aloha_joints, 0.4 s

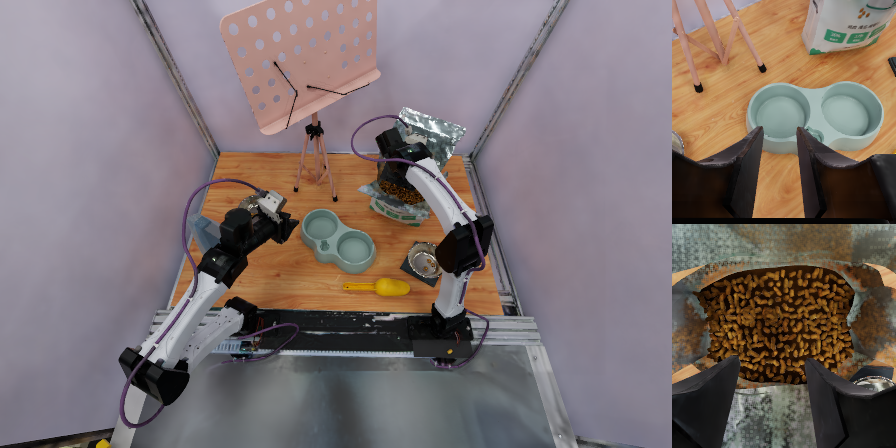R joints 26 110 113 -66 33 45, 421 -186 219, 58 -33 -75, -46 -89 3, 58. L joints -23 42 41 -15 13 4, 251 155 250, 77 -59 -26, -61 -79 0, 30. Camera -177 9 941, 51 2 -86, 2 -100 -1
[-0.409, 0.729, 0.720, -0.262, 0.235, 0.064, 0.36, 0.449, 1.912, 1.966, -1.159, 0.575, 0.780, 0.68]

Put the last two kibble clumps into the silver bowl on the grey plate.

[-0.409, 0.729, 0.720, -0.262, 0.235, 0.064, 0.35, 0.429, 1.990, 2.077, -1.220, 0.505, 0.781, 0.68]
